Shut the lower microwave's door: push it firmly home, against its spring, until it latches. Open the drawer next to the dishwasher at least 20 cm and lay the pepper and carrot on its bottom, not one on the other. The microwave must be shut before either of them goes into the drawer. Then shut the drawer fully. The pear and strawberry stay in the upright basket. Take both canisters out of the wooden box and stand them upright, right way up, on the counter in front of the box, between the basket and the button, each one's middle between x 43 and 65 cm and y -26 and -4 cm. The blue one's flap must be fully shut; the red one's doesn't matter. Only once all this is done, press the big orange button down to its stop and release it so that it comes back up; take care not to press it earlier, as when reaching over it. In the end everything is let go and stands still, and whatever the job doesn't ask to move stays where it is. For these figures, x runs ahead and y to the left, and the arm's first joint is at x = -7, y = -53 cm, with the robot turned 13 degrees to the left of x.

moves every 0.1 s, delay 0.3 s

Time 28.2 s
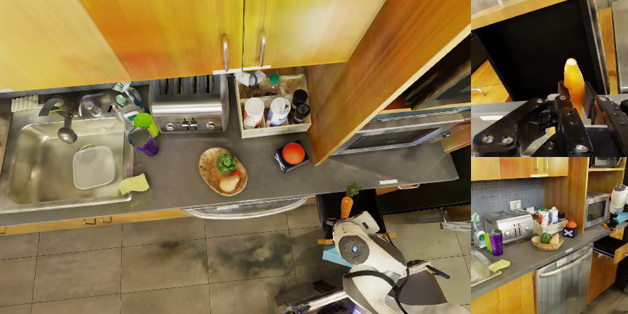C573 R607751264534591523408527529020e642628166

R525525499502504498490
R519529501502504498490
R515533501502504498490
R510535501501503498490
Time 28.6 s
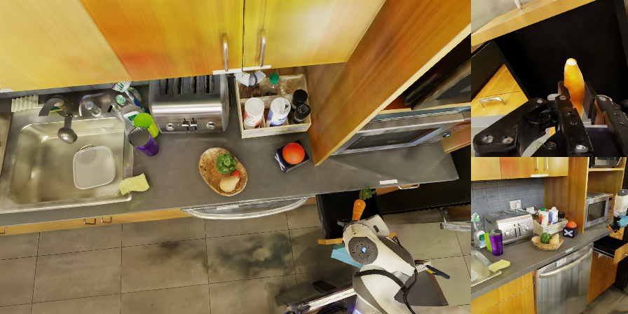C573 R617758263538590523411529535020e640628168

R508535502501502499490
R506534503501502499490
R506535502501502499490
R505535502501503499490
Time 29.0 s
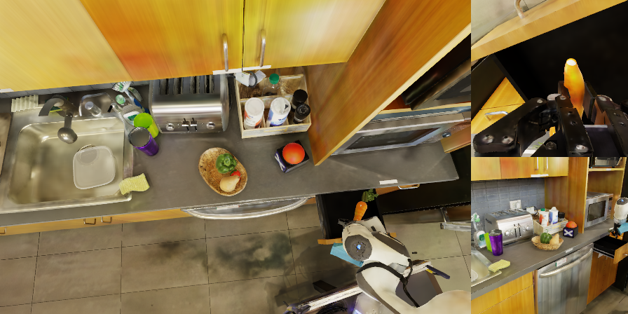C573 R622772263541589522414530540020e634626182

R505535503502503499490
R503531510
R502528517501501499490
R500517524
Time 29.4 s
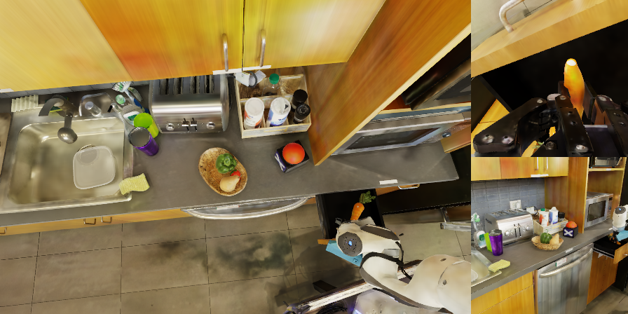C573 R625786264543588521416531544020e631629203

R498509524
R497502519
R499502509
R499505506
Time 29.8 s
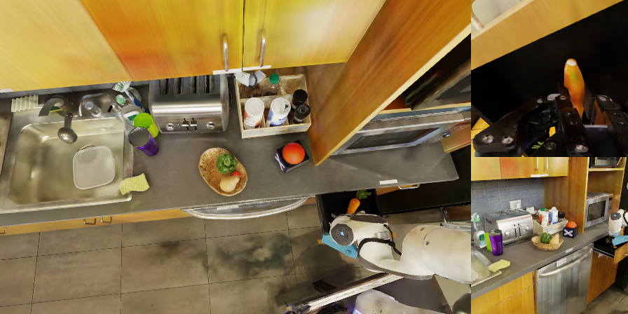C573 R624794273544587521417531546020e631634219

R499506507
R499506508
R499505507
R499503505
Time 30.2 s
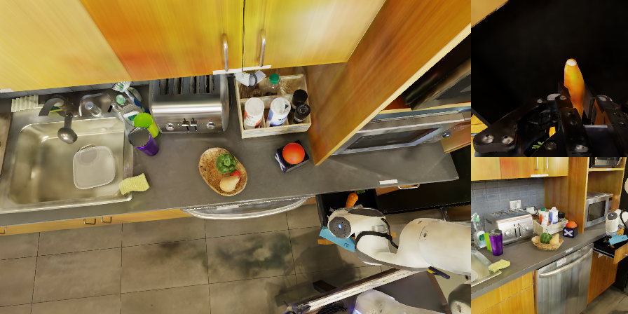C573 R624795277544587521417531546020e632636223

R499504505
R500504505
R500504504
R499502501
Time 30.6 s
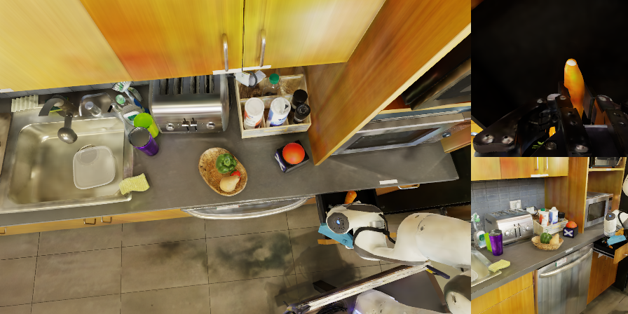C573 R624797280544587521417531546020e632638226

hold
hold
hold
hold
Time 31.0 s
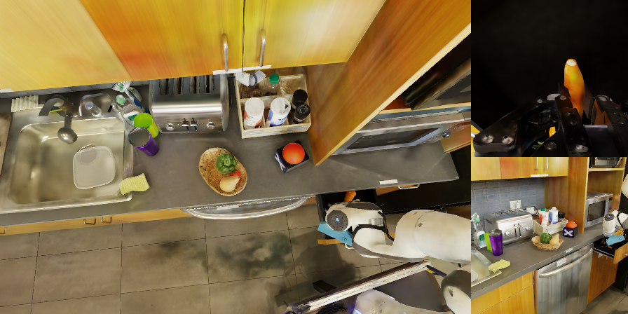C573 R624798282544587521417531546020e632639227

R500500499500500500540
R500500499500500500540
R499481496500500500540
R497462492500500500540
R491446492501500501540
R486448495500499502540
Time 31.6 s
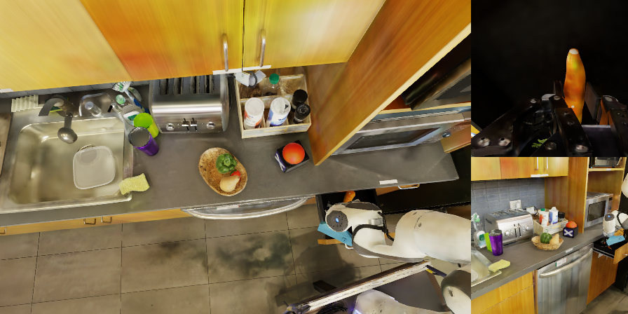C573 R623797281544587521417531546038e631636222

R476454503500499503531
R471455508500499503522
R466456510501499503513
R465458510501499503500
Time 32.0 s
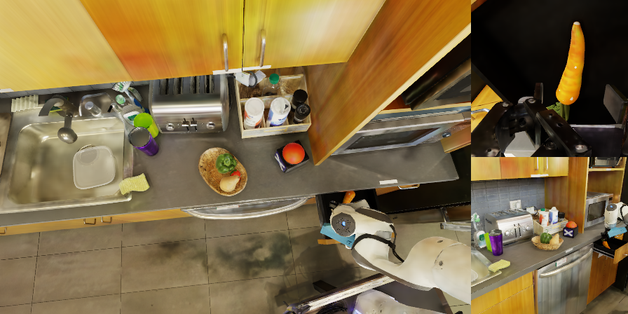C573 R617775281541588523415528545075e631629203

R466468509501499503500
R469476507500499502500
R470483507500499502500
R470484507500499502500
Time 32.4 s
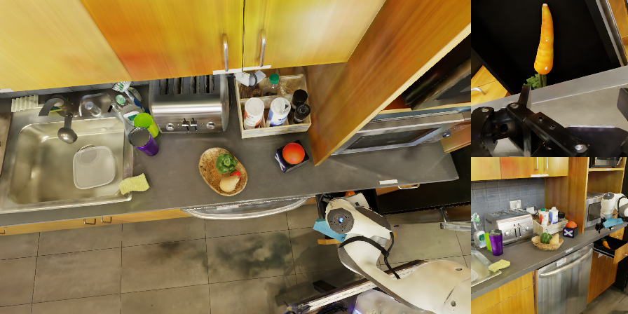C573 R602758285537589526413523544088e630626191

R469488507500499502500
R469489507500499502500
R468491507501500502500
R467492506501500502500
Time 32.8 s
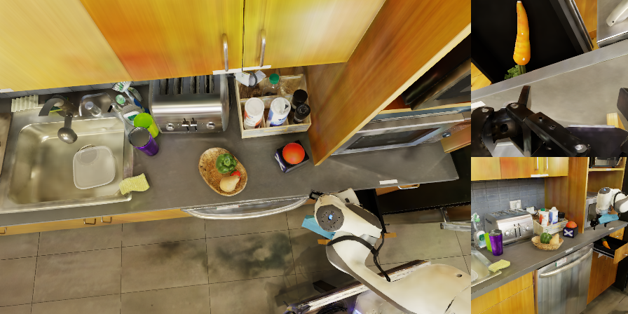C573 R588750288534590528412520543088e628627192

R467493506500499502500
R467493508500499502500
R467493508500500502500
R466493507501499502500
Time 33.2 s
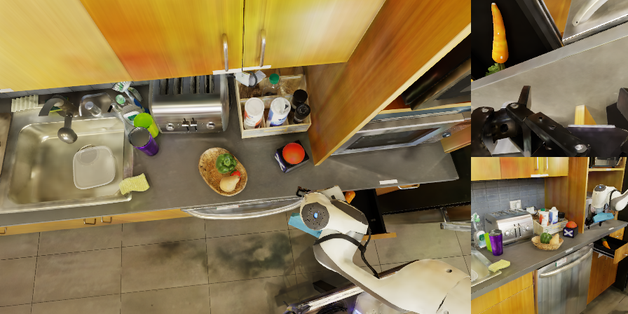C573 R574747290530591530411516542088e626628197

R467493507
R468493507501500502500
R467493508501500502500
R467493508501499502500
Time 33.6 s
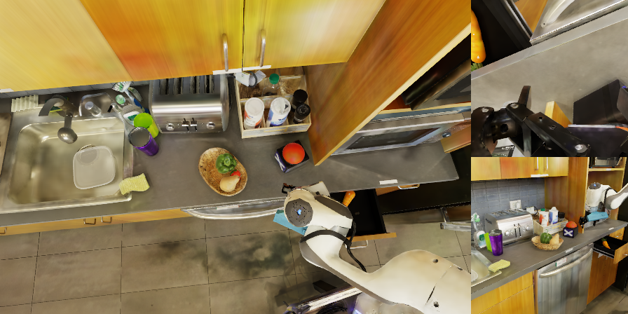C573 R562745292528591531410513541088e623629202

R467493507
R467493507501499501500
R467492508501499502500
R467493508
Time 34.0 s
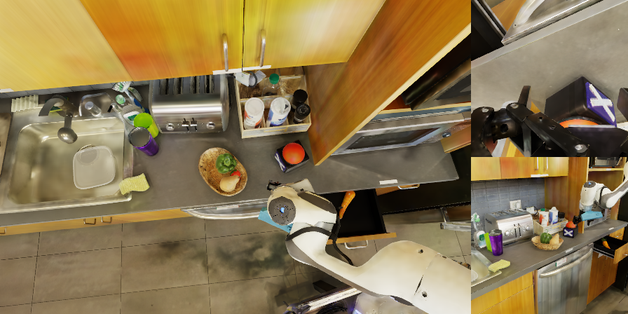C573 R547742295525591532409510540088e619632209

R467494509501499502500
R466494509
R468495509501499502500
R468495510
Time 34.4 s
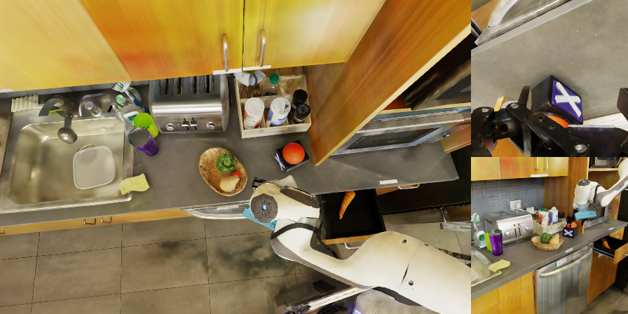C573 R533739298521592534408507539088e614636215

R467497512501500501500
R467498512501500501500
R467499513
R468499514500499501500
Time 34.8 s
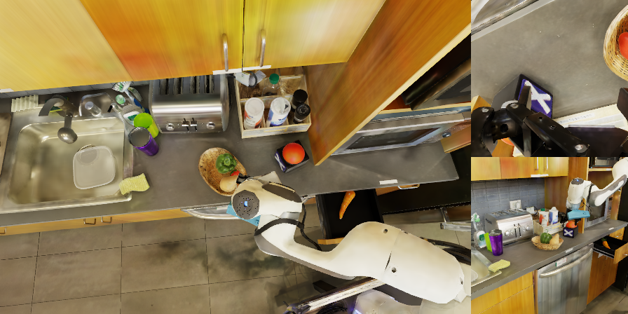C573 R520737301519592536408504538088e608642222

R468501515
R468502515501500501500
R470502515
R473502514
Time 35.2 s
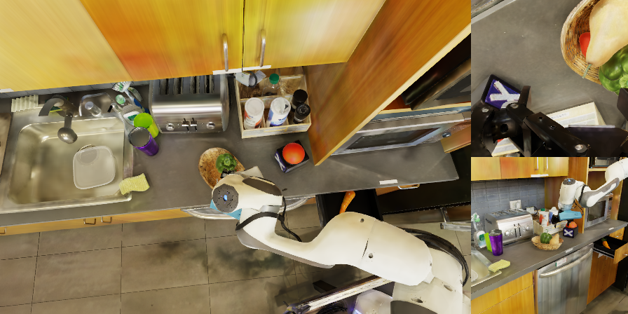C573 R506738306517592536407502538088e599651228

R481501511
R485499509
R488499507500499500500
R488500507
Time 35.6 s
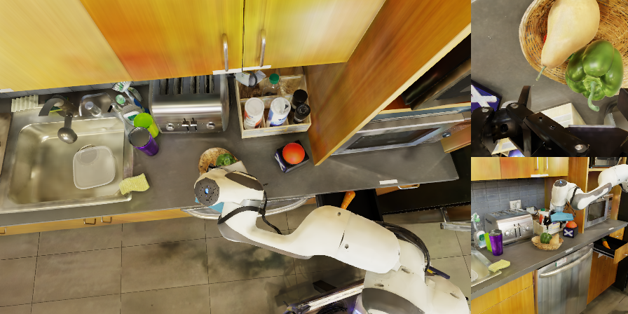C573 R494739311517591537408501538088e590662231

R490501506
R492500505
R493499504
R494499504
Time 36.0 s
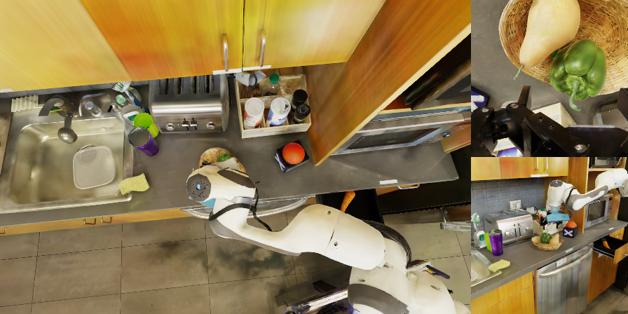C573 R490740313516591537407501538088e585668232

R494500504500499501500
R494500504
R496500503
R498500502
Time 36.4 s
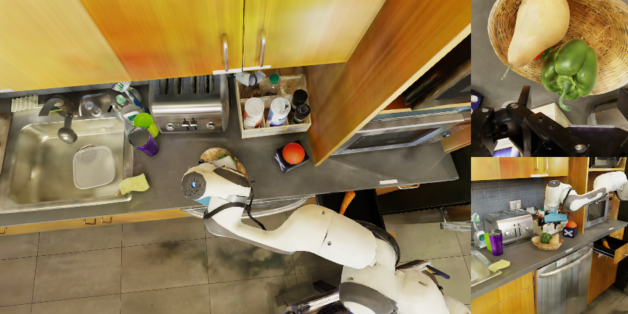C573 R487740314516591537407501537088e583672232

hold
R501498501
hold
hold
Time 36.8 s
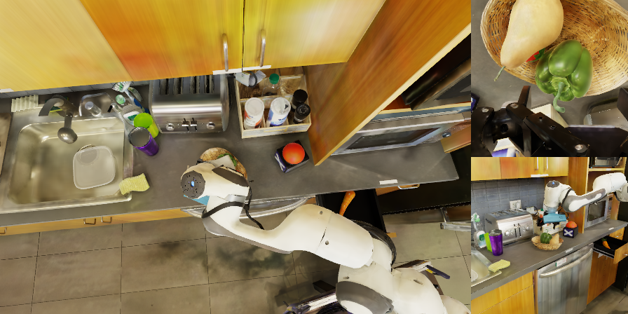C573 R486740315515592537407500537088e582673232

hold
hold
R502510504
R504519508
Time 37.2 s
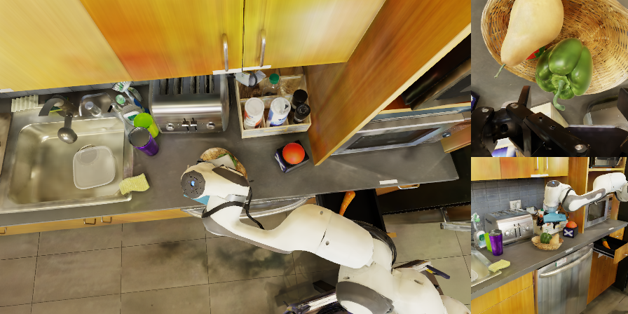C573 R487740315515591537407501537088e582674233

R503525511
R503523511
R503522510
R503522510
R501516508
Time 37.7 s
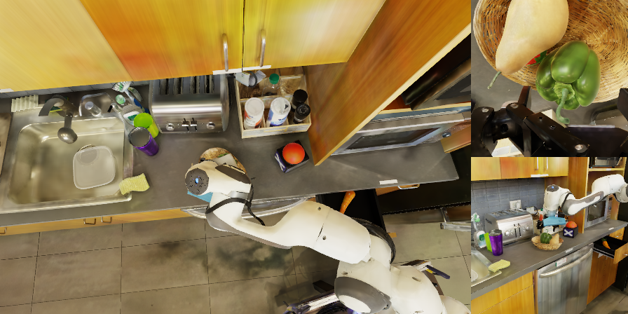C573 R489749318515592537407501537088e582676234

R500512506
R500509505
R501511506
R500511506
